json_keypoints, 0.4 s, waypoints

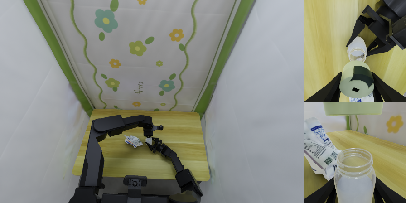R 489 -29 43, 57 82 -8, 82 -58 0, 52. L 492 -26 150, 0 -1 -100, -100 -8 0, 45. Camera -43 -70 1219, 62 2 -78, 4 -100 1
{"right": {"points": [419.9, -126.9, 51.9, 459.3, -8.3, 42.7, 518.4, -49.9, 42.5]}, "left": {"points": [491.5, -24.9, 270.4, 459.5, -28.3, 150.3, 523.8, -23.0, 150.4]}}

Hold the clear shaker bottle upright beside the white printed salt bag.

{"right": {"points": [419.0, -127.4, 50.8, 475.5, -20.8, 40.8, 501.4, -39.4, 40.6]}, "left": {"points": [487.8, -31.4, 262.3, 477.5, -31.5, 142.3, 497.4, -29.9, 142.2]}}
